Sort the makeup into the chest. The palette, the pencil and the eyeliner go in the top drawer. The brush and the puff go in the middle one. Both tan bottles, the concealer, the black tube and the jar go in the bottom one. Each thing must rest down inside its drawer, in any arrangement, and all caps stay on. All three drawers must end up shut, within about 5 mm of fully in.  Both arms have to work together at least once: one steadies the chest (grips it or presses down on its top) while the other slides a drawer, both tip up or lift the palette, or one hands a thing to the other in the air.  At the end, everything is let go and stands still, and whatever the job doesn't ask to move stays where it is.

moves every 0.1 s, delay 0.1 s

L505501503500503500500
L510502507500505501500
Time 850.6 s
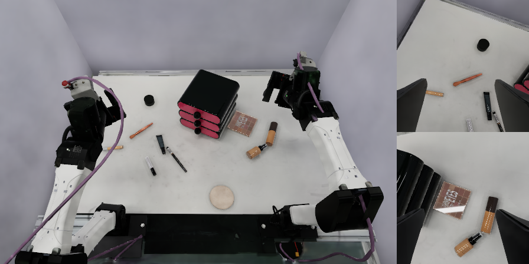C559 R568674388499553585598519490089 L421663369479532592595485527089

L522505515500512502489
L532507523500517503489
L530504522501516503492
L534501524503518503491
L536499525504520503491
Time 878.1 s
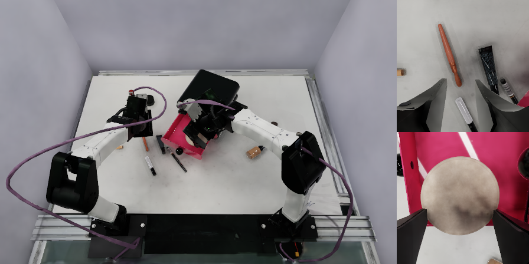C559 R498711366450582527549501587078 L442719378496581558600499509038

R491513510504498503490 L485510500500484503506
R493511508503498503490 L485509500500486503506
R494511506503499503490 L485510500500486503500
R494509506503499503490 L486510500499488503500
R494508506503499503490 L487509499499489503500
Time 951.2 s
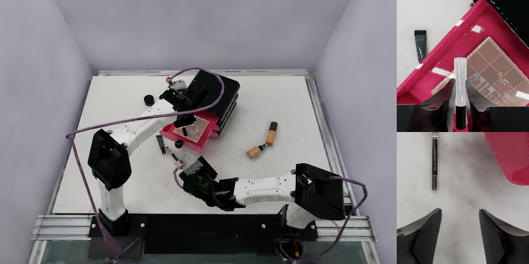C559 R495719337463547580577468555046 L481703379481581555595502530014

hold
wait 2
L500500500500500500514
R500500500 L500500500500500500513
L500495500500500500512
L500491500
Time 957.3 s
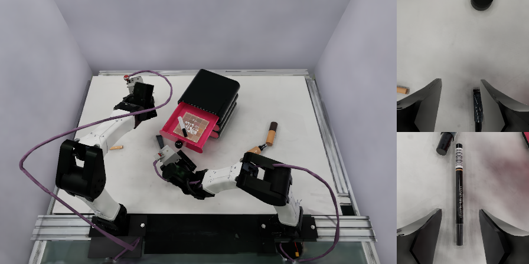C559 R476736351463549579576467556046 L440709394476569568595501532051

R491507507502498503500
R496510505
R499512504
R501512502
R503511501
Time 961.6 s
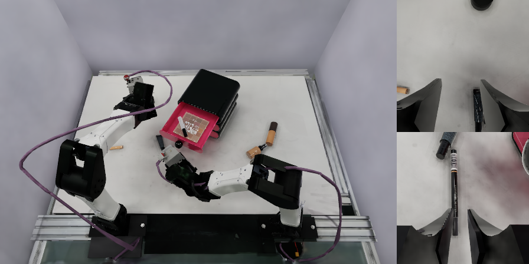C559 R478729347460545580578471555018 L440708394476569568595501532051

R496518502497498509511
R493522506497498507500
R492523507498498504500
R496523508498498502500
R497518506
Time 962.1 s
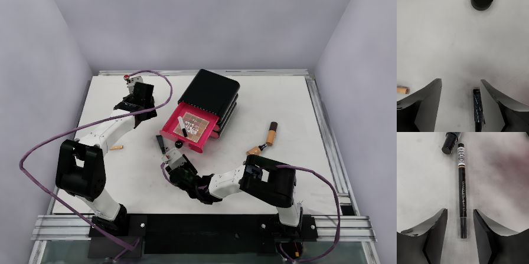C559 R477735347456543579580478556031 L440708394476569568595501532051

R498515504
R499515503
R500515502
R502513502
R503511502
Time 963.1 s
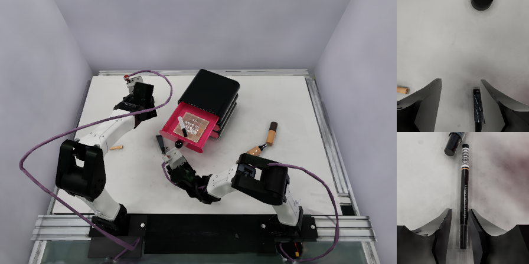C559 R475738349454541578580482557015 L440708394476569568595501532051

R504509498499499497492
R504509498499499496492
R504509498499499496492
R505501496499499496492
R506493494498499496492
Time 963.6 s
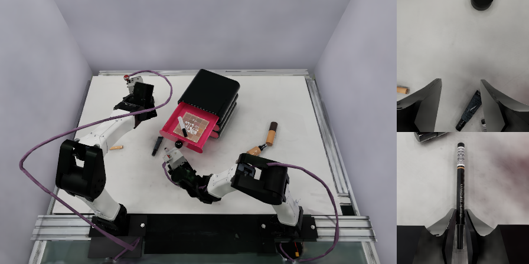C559 R475738349453541578580482557009 L440708394476569568595501532051

R510482488498500497492
R513472482498500497492
R513466481
R507460483
R500464489502502504491
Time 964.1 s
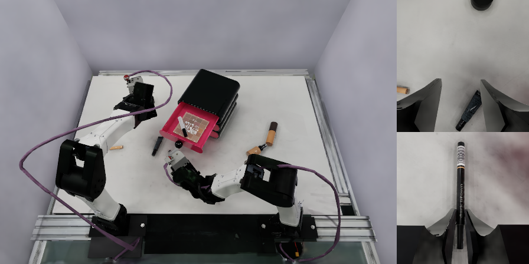C559 R480736345455547576578478559009 L440708394476569568595501532051

R498469495502503506491
R497474500503503506491
R497475502503504507491
R495473502504504508491
R494472502504504508491
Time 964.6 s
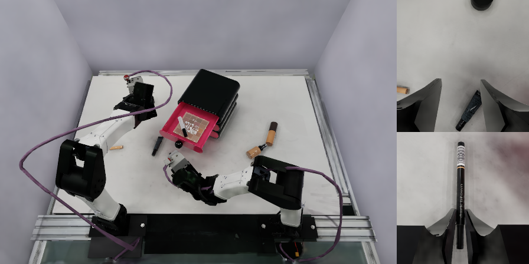C559 R481735343456549575576477560009 L440708394476569568595501532051

R494473502504503508491
R495479502503502507491
R496488503502502504491
R497496502
R497499501
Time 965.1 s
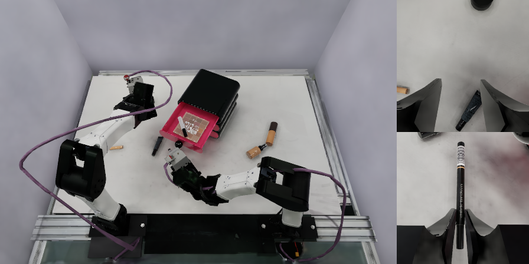C559 R480728343455544578579479557009 L440708394476569568595501532051

R496499500
R496500500
R496500500
R496500501
R497501500
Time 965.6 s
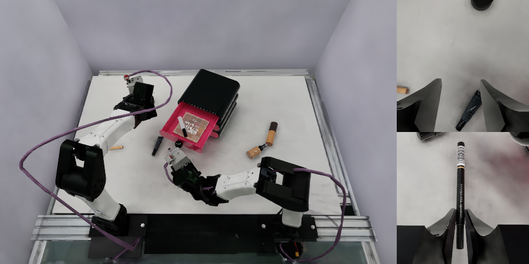C559 R480728343455543578580480557009 L440708394476569568595501532051

R497501500
R498502500
R499503500
R500503500
R501503500
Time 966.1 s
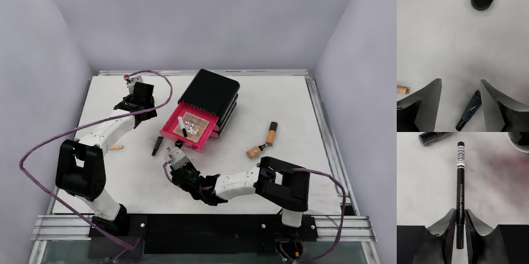C559 R479727344455543578580480557009 L440708394476569568595501532051

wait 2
R500495497499499500491
R500488495
R499470488497497500491
R498452482495496501491
R497433477493496503491
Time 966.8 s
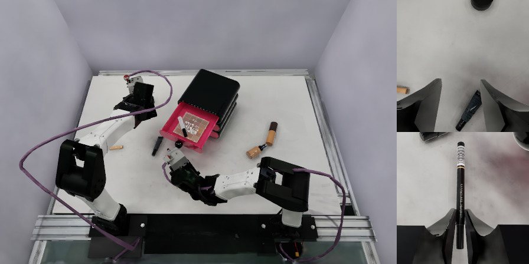C559 R479726342455544578579479558009 L440708394476569568595501532051

R498424474492496503491
R505430474491498501491
R514441474491500498491
R524449479491505498491
R531450484491510500491
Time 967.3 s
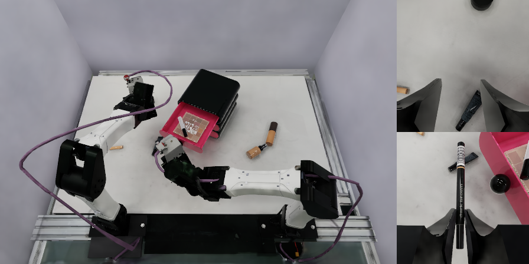C559 R474695335448543574579491561009 L440708394476569568595501532051

R535459501493513501491
R538467516495514502491
R537487532497510500491
R535501542499507498491
R529506544499503498492
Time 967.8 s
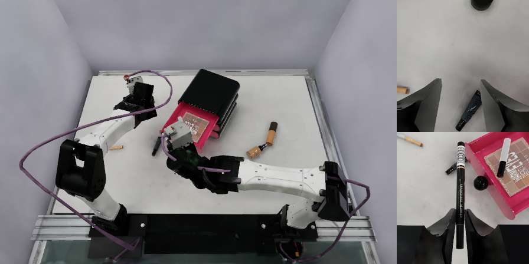C559 R481681338454545576586500552009 L440708394476569568595501532051

R522512540500498498491
R516513537500494499491
R514512537501493500491
R513509538502493501491
R511509539502492501492
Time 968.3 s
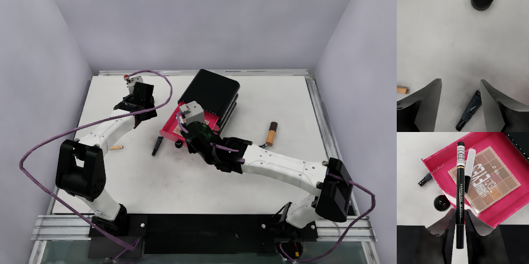C559 R490685356458547578588500548009 L440708394476569568595501532051

R509510538502492501491
R507521533501492500491
R505531524500493499491
R504535516500493498492
R502527509500494499491
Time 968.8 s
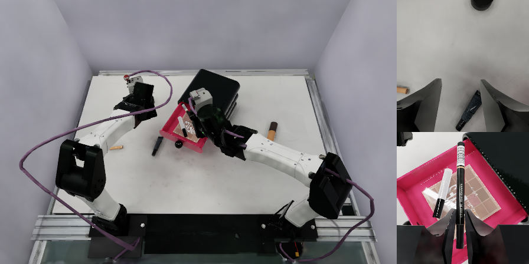C559 R494689370455545578587501550009 L440708394476569568595501532051

R501520507501495500491
R501516506501496500491
R502518505501496500491
R504520504500497499491
R505520503500497498491
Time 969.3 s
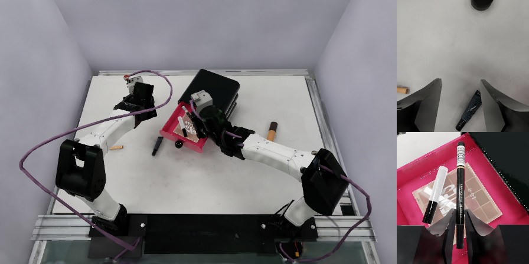C559 R494695373453544576585501552009 L440708394476569568595501532051

R505517502
R504516502
R505517502
R505516501
R505514500
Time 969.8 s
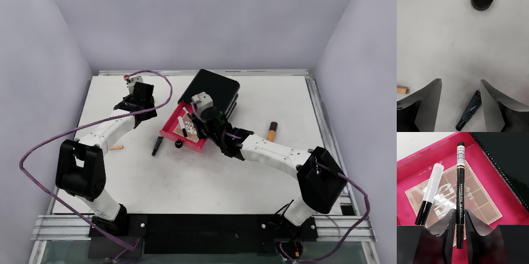C559 R495699374452544576585501553009 L440708394476569568595501532051

R504511499
R504509499
R504510499
R504509499
R503506499
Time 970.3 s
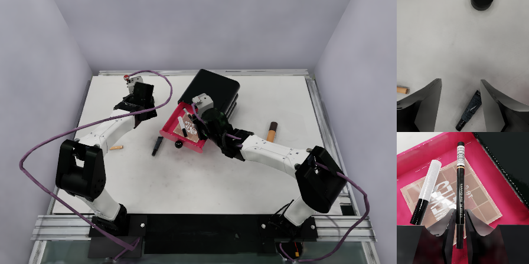C559 R496701375452544576585500553009 L440708394476569568595501532051

hold
hold
hold
hold
hold
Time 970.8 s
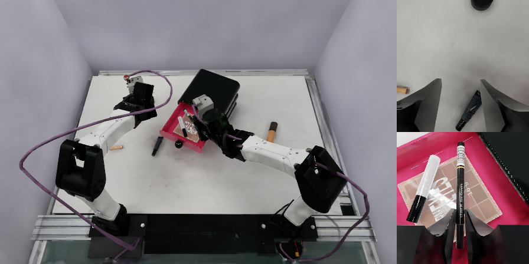C559 R496702374451545575584500554009 L440708394476569568595501532051

R500499500500501500514
R500499500500501501513
R500499500500501501512
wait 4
R501495500
R501489500
R500475500
R500461500
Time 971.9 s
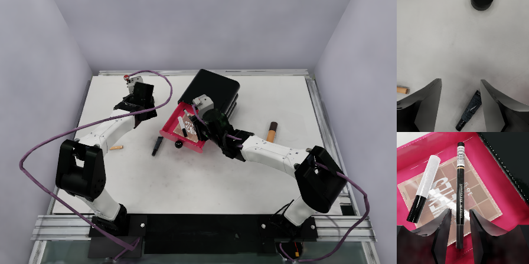C559 R496702374451545575584500554021 L440708394476569568595501532051

R493447492497502499500
R487437484495503499500
R485449471491506497489
R484469458488507494489
R490492457486509491492
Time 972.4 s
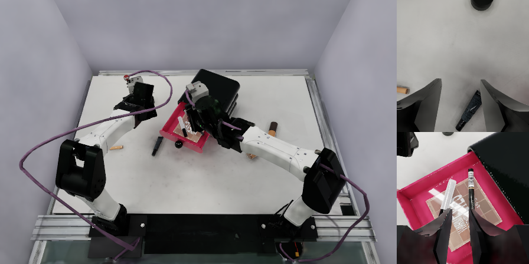C559 R490683372452545575585503553015 L440708394476569568595501532051

R497514458485512489500
R501527461487515489500
R503531459488517489500
R505520471492514492500
R504518475495514494500
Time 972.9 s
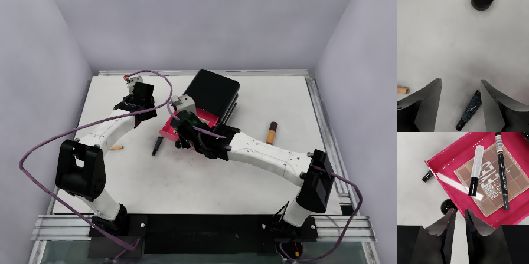C559 R484688355463560571589502545011 L440708394476569568595501532051

R505519477496515495500
R504519479497514496500
R506528488497511496500
R510533500499508497500
R517528515501506497500
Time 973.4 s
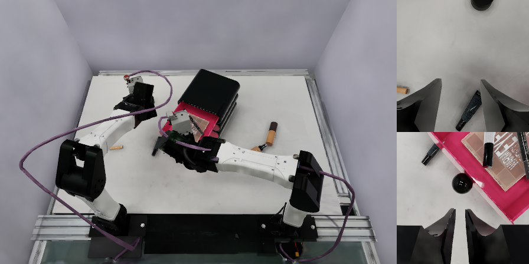C559 R482696346473565571594502535011 L440708394476569568595501532051

R519522523502505498500
R518504533506504501500
R517495538508501502500
R519491540512499503500
R521486543515498504500
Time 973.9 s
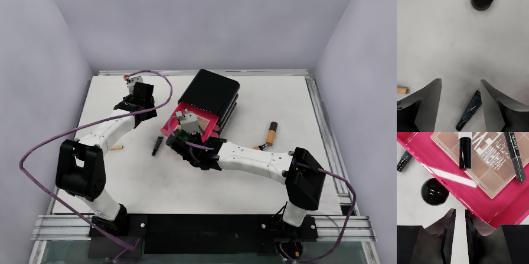C559 R489706355479565573596499529011 L440708394476569568595501532051

R518483537515498505500
R515481538515497505500
R513480540516497505500
R510481532513497504500
R510481532512497504500
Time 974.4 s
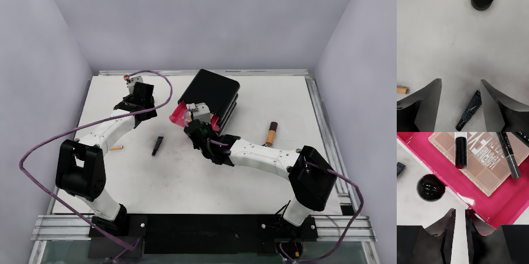C559 R498707369477553582596499528011 L440708394476569568595501532051

R508481527511497504495
R508482526510497504500
R506483519508497503500
R504483516508497503500
R503485514507497502500
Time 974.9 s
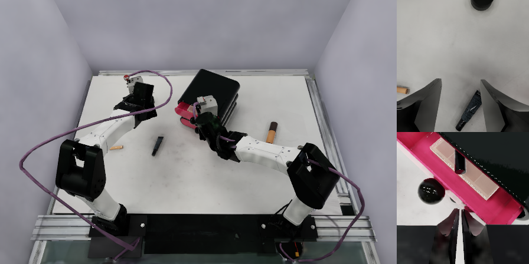C559 R502705378475545586596500528002 L440708394476569568595501532051

R504488513506497502500
R505488513505498501500
R505489512505498501500
R504490510505498501500
R504492510504498501500
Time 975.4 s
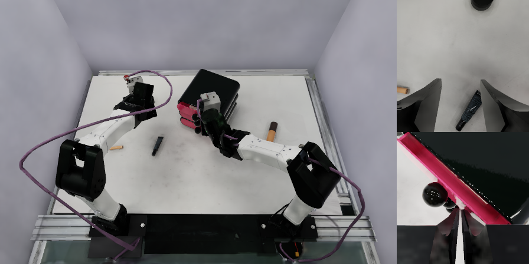C559 R503704383473540588596500529002 L440708394476569568595501532051

R504493510504498500500
R503493508503499500500
R502494505503499500500
R501496502
R501497502
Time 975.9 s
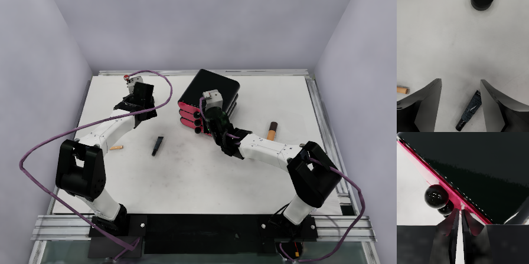C559 R504702385473537589596501529002 L440708394476569568595501532051

R501497502
R501497501
R501497501
R501497501
R501498501
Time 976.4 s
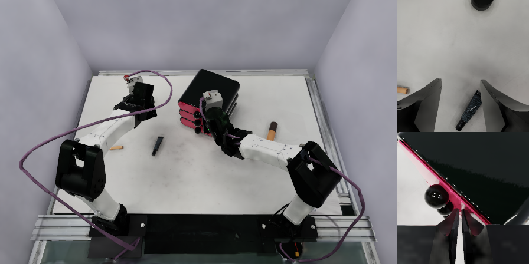C559 R504702385472537589595500530002 L440708394476569568595501532051

R500498501
R500498500
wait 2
R496499492500500500505
R492499484500500500505
R486509476501504502511
